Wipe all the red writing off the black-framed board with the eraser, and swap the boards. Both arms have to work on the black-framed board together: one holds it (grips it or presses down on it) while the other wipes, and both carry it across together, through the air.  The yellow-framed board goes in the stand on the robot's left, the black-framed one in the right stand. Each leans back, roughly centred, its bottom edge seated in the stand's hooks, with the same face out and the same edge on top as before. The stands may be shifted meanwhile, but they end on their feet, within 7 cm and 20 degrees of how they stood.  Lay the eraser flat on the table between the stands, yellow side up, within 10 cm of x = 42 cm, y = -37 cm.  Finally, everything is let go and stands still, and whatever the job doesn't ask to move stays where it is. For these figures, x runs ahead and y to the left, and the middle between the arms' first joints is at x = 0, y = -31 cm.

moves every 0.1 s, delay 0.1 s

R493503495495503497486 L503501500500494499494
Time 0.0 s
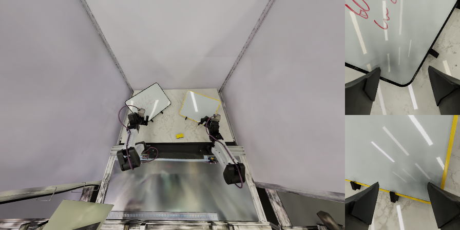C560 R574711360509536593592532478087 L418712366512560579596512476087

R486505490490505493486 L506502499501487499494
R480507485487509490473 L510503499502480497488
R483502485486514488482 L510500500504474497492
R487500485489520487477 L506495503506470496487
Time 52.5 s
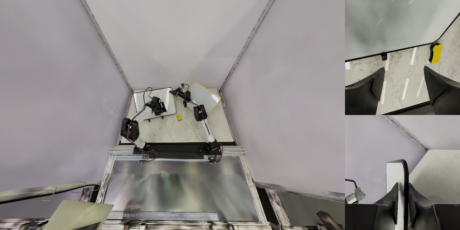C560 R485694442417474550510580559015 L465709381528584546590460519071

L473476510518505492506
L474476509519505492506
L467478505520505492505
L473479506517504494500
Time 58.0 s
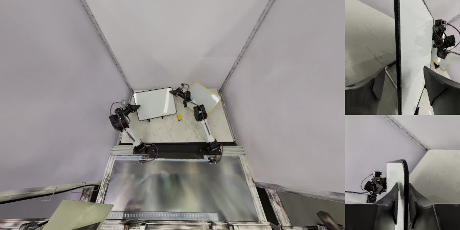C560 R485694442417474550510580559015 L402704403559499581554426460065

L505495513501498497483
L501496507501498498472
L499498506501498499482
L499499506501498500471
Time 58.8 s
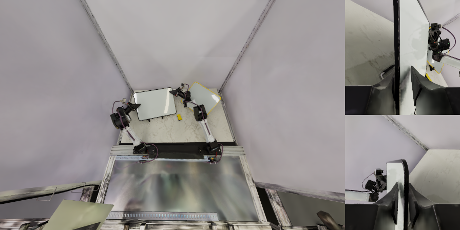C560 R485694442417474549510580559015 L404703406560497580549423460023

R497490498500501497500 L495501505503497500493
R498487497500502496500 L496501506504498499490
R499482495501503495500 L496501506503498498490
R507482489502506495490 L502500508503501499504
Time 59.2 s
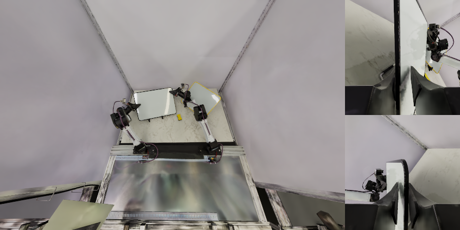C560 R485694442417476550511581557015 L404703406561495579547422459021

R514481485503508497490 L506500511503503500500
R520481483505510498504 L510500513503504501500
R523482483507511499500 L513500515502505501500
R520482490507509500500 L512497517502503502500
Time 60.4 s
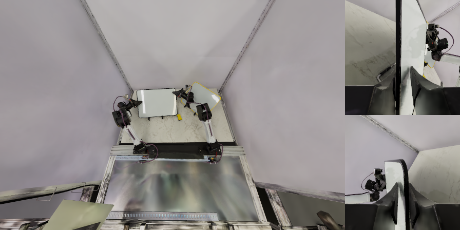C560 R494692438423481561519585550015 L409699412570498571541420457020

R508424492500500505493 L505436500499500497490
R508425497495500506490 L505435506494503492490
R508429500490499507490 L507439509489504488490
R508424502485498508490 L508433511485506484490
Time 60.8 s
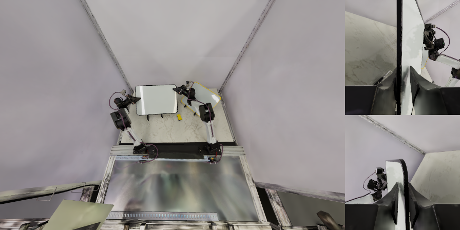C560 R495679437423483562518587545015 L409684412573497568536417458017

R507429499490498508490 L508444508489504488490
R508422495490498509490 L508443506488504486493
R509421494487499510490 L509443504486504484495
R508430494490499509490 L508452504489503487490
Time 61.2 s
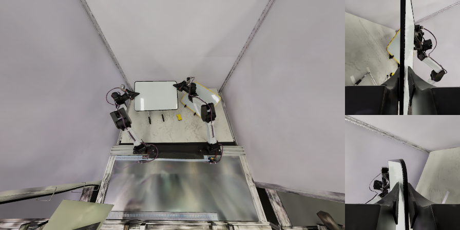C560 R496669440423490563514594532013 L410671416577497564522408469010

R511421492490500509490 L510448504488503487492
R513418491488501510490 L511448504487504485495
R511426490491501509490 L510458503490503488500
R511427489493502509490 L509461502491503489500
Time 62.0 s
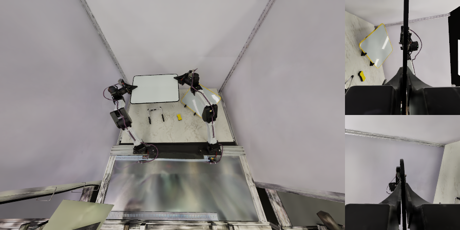C560 R498648440423496564505599513005 L412652418579493561501401487004

R507473495500503504500 L507484500
R507472495500503504500 L507484500
R507471495501503504496 L507484499
R507471494502502504496 L507485499
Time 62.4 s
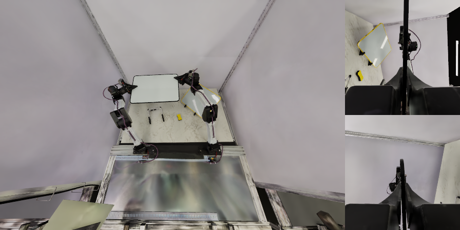C560 R499648440423498564505599510005 L412652418579493561500401489004

R505473494502502504496 L506487499
R503476495503501504496 L504489499
R501479496503501504496 L502491498
R502482498503501504496 L500492498
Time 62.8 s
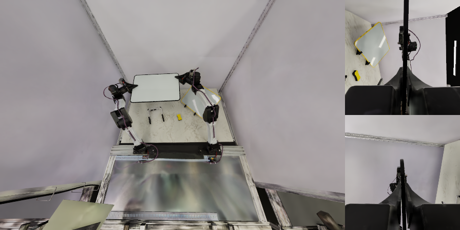C560 R501645439424498565506599510005 L414650418580493560498400490004

R501485498503501503496 L499494498
R500488499503500503496 L498498499
R500491500502500502496 L498501501
R500495500 L498504501
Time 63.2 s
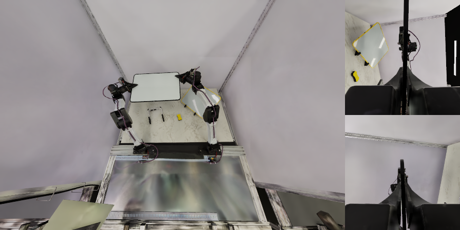C560 R501642439425496565504599511005 L414647417579492560499401489004

R500497501 L497505502
L497505502
L497505502
L497505501
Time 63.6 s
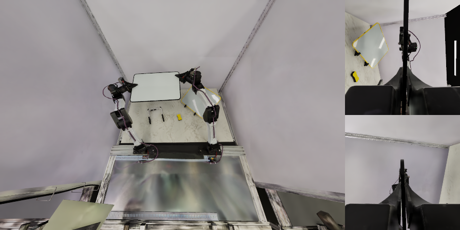C560 R501641439425495566503599511005 L415647417579492560499401489004

R499502501 L497505501
R499502501 L498505501
R499503501 L499505501
R499503501 L499505501
R499503501 L499505501
R499503501 L500505501
R499503501500500500540 L500505501
R499503501501500500540 L500505501
R499504501500500499540 L499504501
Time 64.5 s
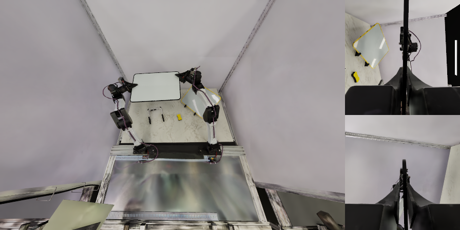C560 R501639438425493565502599513026 L415647417579492560500401488004

R499510502498500498510 L499503501
R499511502497500498506 L500503501
R499512502497500498500 L500503501
R499511502497500498500 L500503501
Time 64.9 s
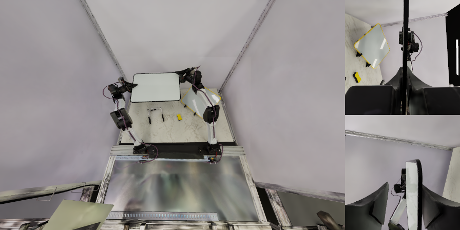C560 R501638438425491565501599515052 L415647417579492561500401487004

R499511502497500498500 L499502501
R510512493497500498500 L499502501
R520513484497500498500 L500502501
R531514475498500498507
R538504468500500499507 L500498499
R540495471504500500505 L500495498
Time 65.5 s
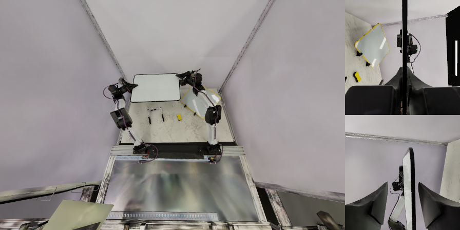C560 R506644433425497566503600509058 L414649418579493561499401489004

R539500472503500497505 L501495498
R536510473502499494505 L501495498
R535523473499499491500 L501495499
R537531474498499489500 L501495499
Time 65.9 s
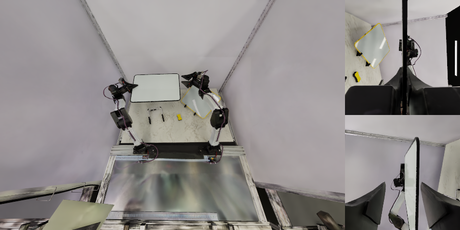C560 R517642425427496568506599512063 L414649418579493561499401489004

R538535475497500487500 L501495499
R537539475496500486500 L500495499
R527535480495499489500 L500496499
R526538480494500489508 L501496499
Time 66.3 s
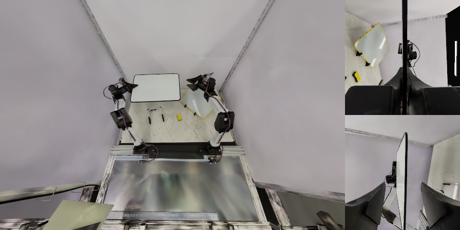C560 R528645419429501570515598514063 L414649418579493561499401489004

R527542479494500488508 L501496499
R533548476493501487505 L501496499
R528540480493501489500 L500496499
R529539479494501489500 L500496499
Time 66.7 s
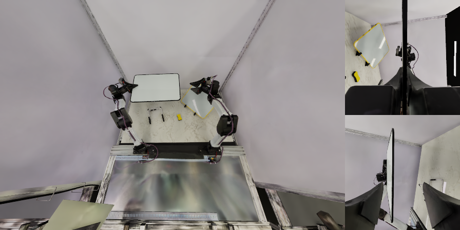C560 R536652414431508572525596513070 L414649418579493561498401490004

R528540477494501489500 L500496499
R533547473492501488500 L501496499
R527542478492501491500 L501496499
R527541478492501490508 L501496499
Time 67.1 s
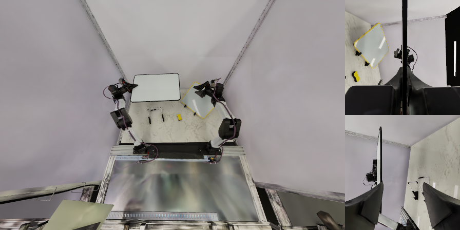C560 R545657409436515575535593511070 L414649418579493561498401490004

R527543476492501490508 L500496499
R532548473491501489506 L500496499
R527542476492501491500 L500497499
R526542476492501491500 L501498499
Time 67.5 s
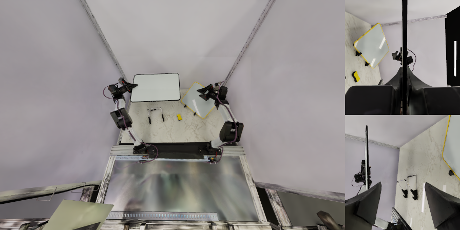C560 R554663405442522578545589508078 L414649418579492561499401489004

R526543474491501491500
R531548471490502490500
R526542475490501493500
R525542475490501493506
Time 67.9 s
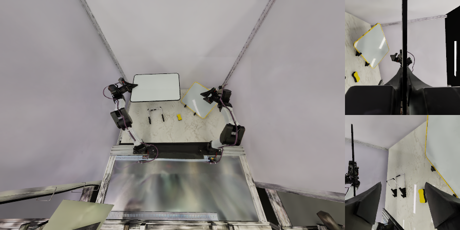C560 R563669400448529581554584505078 L414649418579492561499401489004

R525543473490501493506
R530548470490503492500
R524542473490502495500
R523541473491502495500
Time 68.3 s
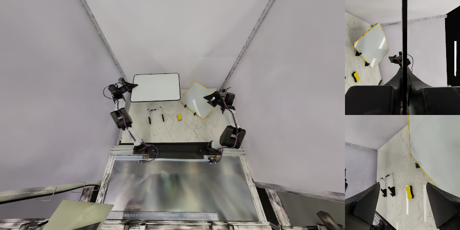C560 R572676395455535582561579500083 L414649418579492561499401489004

R524542473491502494500
R530547469490503494500
R522540474491502496500
R520539475492502497500
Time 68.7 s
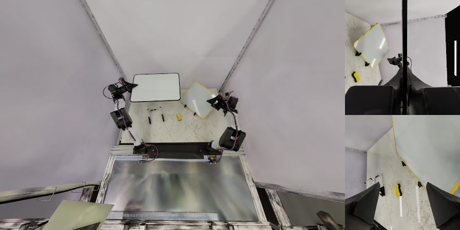C560 R582682390463540584567574495083 L414648418579492561499401489004

R516537476493502497500
R518538475493502497500
R517534478494502498500
R511530481494501499500
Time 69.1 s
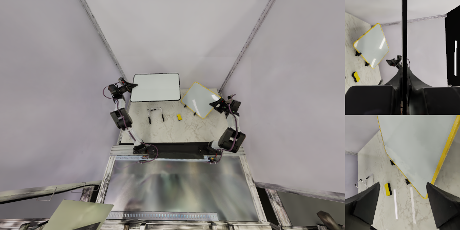C560 R589688385469543585571570491083 L414648418579492561499401489004

R507529483494501500500
R505526484495500501500
R505525485495501501500
R505523486496501501500
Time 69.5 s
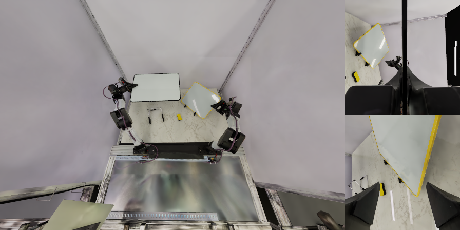C560 R592691383472545585573567488083 L414648418579492561499401489004

R504522487496500501500
R504522487496500501500
R504521487496501502500
R501521488496500503500
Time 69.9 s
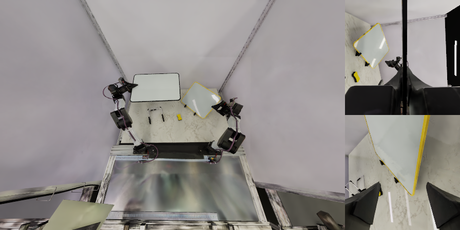C560 R595693382475545585574565487083 L414648418579492561499401489004

R498519489496500503500
R497517490496499503500
R497516491496499503500
R496517491496499503500
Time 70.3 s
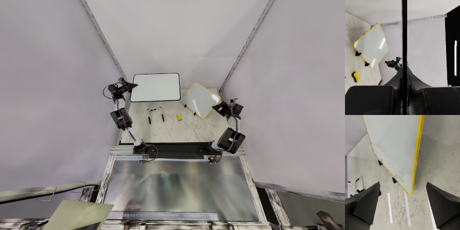C560 R595693381475546586575565487083 L414648418579492561499401489004

R496517491496499504500
R496515491496499504500
R497509494497499503500
R497504497
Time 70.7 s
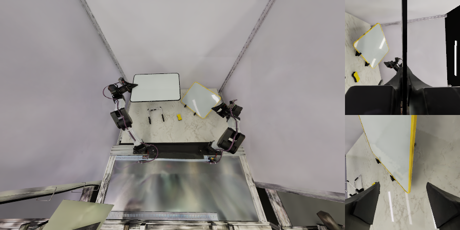C560 R596697379475547585574566485083 L414648418579492561499401489004

R496503498
R497503498
R497503498
R498503499
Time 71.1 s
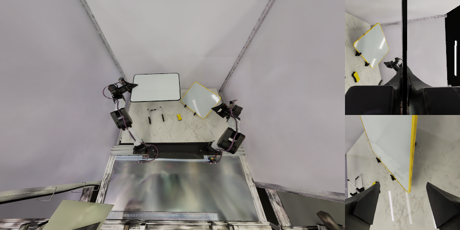C560 R595697379474547584573566486083 L414648418579492561499401489004

R499503499
R500502500
hold
hold
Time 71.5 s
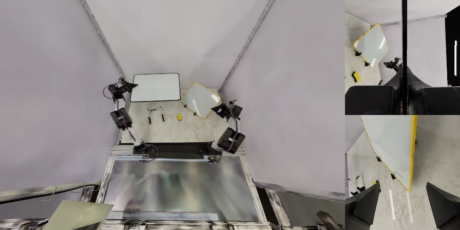C560 R595697379473548584573567485083 L414648418579492561499401489004

hold
hold
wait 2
R497505511504497502500
R494511521507494504500
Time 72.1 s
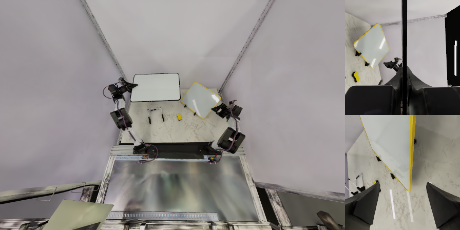C560 R594698379473548583573567485083 L414648418579492561499401489004

R490515530511490507495
R487514534515487509495
R485504534519485511490
R485496532522484512494
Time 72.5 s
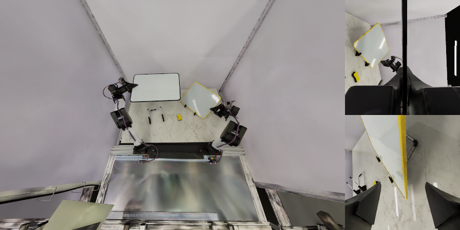C560 R593706385463542583568573493078 L414648418579492561499401489004

R484489528523484512483
R482486525524483513487
R481484522523483512477
R482483519522484512486
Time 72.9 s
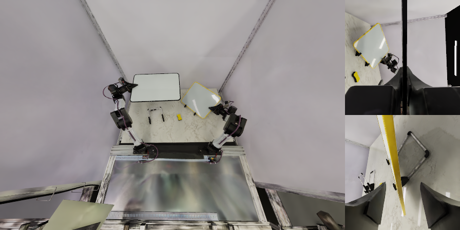C560 R590710394446520582554582516057 L414648418579492561499401489004

R486481514519487508475
R490477511516491504484
R495474509513494501473
R498476509511497499483
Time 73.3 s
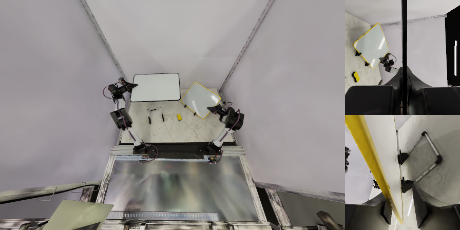C560 R586710396437506577544585530028 L414648418579492561499401489004

R499482508508498499473
R500488507505499499484
R500490507504500499492
R501493508
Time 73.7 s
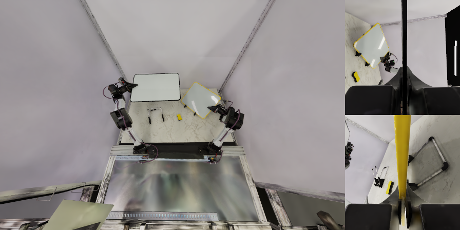C560 R586707396435502576544582536004 L414648418579492561499401489004

R504488511
R507484513
R509480514
R511478513502501498498
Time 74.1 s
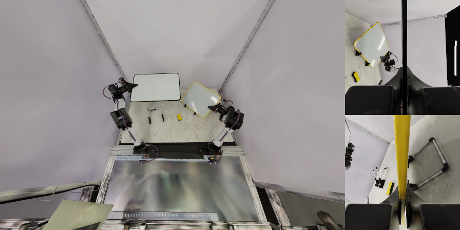C560 R587706399435502576543583535004 L414648418579492561499401489004

R506470506
R499462499502500499498
R489452496499497502498
R483441496497493506498
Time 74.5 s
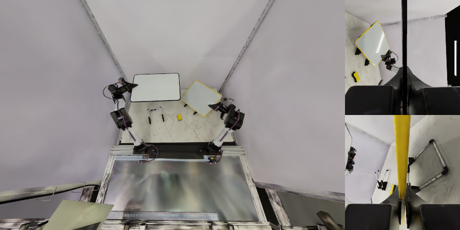C560 R588704400435504576541586531004 L414648418579492561499401489004

R478442499496490508498
R478447500495488509498
R484461497496491506498
R490471494499493504498
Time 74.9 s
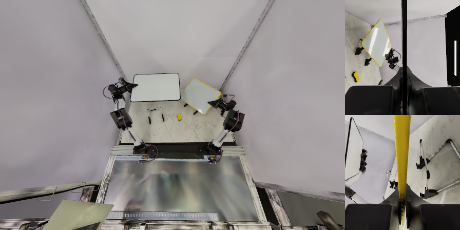C560 R582693402430503572532591527004 L414648418579492561499401489004

R495475493502496501498
R497475494505497499498
R497475494507497497498
R498475494507497497498
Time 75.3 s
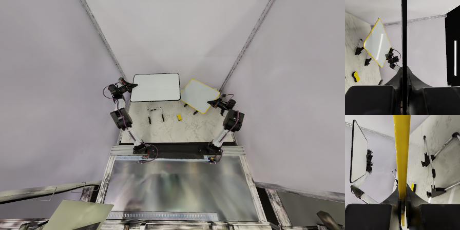C560 R581692402429504570526594522004 L414648418579492561499401489004

R498477494507497497498
R499481496506498497498
R500490498504499498498
hold
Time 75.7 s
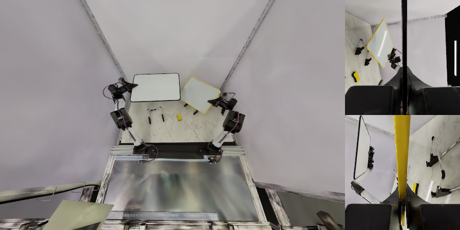C560 R580685400426501568528592529004 L414648418579492561499401489004

R501504502
R501505502
R501504502
R502504502
R502504502
R501504502
R501504502
R501504502
